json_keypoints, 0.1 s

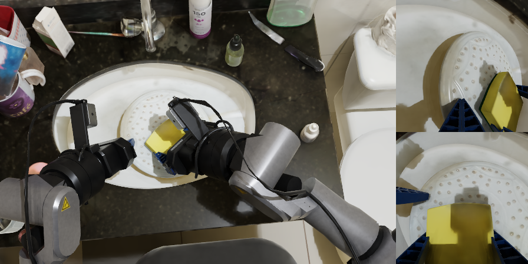R 387 12 -13, 38 55 -74, 65 -73 -21, 67. L 391 93 -7, 52 -43 -74, 2 -86 51, 0. Camera 122 -19 990, 27 -3 -96, -9 -100 0
{"right": {"points": [340.5, -54.6, 75.3, 358.3, 43.7, -4.3, 414.8, -20.2, -22.7]}, "left": {"points": [328.4, 143.7, 81.5, 391.4, 83.9, -1.8, 391.1, 101.1, -12.0]}}

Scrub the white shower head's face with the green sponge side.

{"right": {"points": [330.8, -56.0, 73.2, 365.2, 26.3, -10.4, 395.7, -7.8, -18.5]}, "left": {"points": [322.6, 146.3, 70.7, 382.4, 87.7, -15.9, 381.7, 105.0, -25.8]}}
